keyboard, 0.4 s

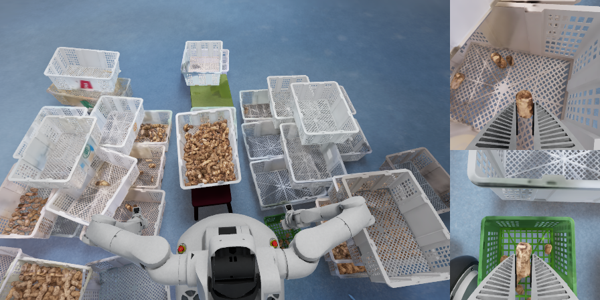R 363 1499 409, -4 99 17, 98 0 20, 25. L -541 1507 436, -24 90 35, 96 17 21, 26. Camera 1659, 0 84 54, 100 0 0

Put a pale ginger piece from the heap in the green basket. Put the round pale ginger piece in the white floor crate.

R> d9 f54 s5 x25 L> a3 f48 w6 x26
